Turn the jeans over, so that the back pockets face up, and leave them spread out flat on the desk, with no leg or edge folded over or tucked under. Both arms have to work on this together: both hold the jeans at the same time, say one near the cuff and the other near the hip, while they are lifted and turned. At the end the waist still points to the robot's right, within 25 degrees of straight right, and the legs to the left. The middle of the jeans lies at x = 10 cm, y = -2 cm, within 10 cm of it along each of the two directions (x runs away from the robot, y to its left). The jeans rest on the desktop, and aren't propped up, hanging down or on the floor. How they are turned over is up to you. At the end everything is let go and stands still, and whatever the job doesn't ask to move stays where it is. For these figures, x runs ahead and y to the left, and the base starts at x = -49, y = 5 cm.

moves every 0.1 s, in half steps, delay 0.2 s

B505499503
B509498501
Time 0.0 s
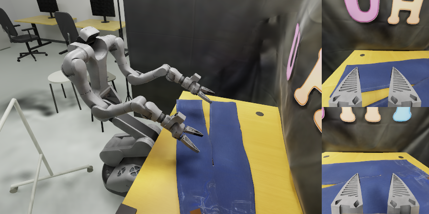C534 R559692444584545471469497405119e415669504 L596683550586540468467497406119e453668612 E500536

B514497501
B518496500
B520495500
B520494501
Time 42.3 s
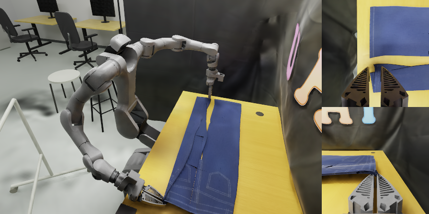C534 R508715371590531469468498405008e388665467 L607712605507600498468500405042e533592612 E500536

L493508504500500500495e502488499
L493510504e501486497
L509494501
L504498501
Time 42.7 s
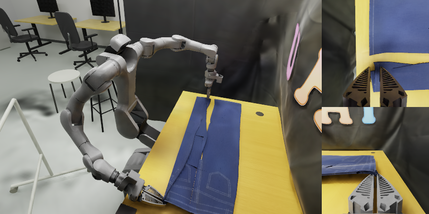C534 R508715371590531469468498405008e388665467 L604715606506600499467501405035e532592612 E500536

L499506503
L498508501
L498510501
L498508501e510490491
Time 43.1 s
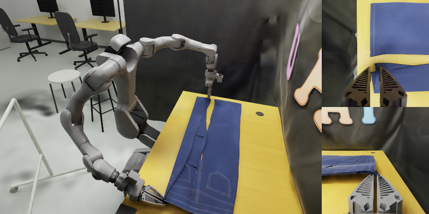C534 R508715371590531469468498405008e388665467 L606714607508600498467501406035e532591613 E500536

L497508499e509488489
L500500500500500500500
L500500500
hold
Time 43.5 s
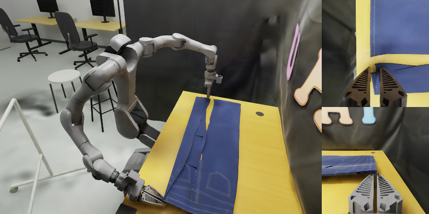C534 R508715371590531469468498405008e388665467 L604717607507600499467501405035e533590612 E500536

hold
hold
hold
hold
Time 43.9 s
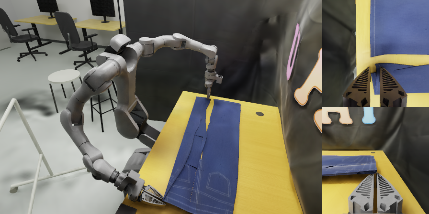C534 R508715371590531469468498405008e388665467 L605717607506600499467501405035e534590611 E500536

hold
L500500500499500498495
L500504500499500498495
L502504499499500498494
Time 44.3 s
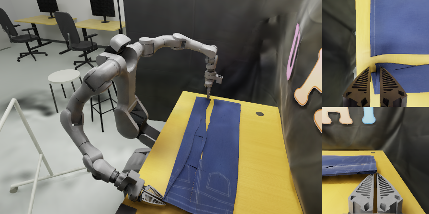C534 R508715371590531469468498405008e388665467 L604717607506600499467501405034e533590611 E500536

L501502497500500500494
L501502497500500500494
L499502498498500501494
L499502498498500501494
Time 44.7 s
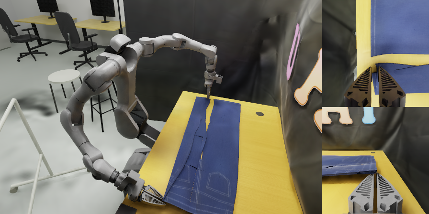C534 R508715371590531469468498405008e388665467 L604717608507600499467502406024e533590612 E500536

L501502502500500500494
L501502502500500500494
L501502502500500500494
L501500502500500500495
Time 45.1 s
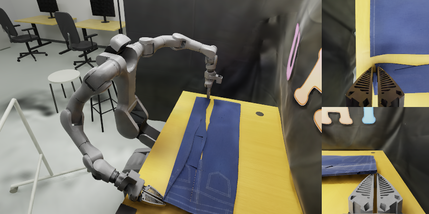C534 R508715371590531469468498405007e388665467 L604717607507600498467501406015e533590612 E500536

L501500502500500500495
L501500502500500500495
L500500500502500499495
L500500500502500499495
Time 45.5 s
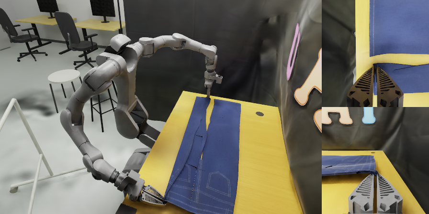C534 R508715371590531469468498405007e388665467 L604717607507600498467500406009e533590612 E500536

L499500498500500500507
L499510498
L499512498
L501508497
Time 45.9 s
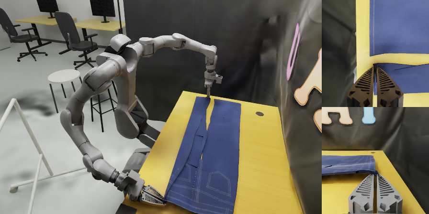C534 R508715371590531469468498405007e388665467 L604717607507600499467501406009e533590612 E500536

L501504497
hold
hold
L501500497
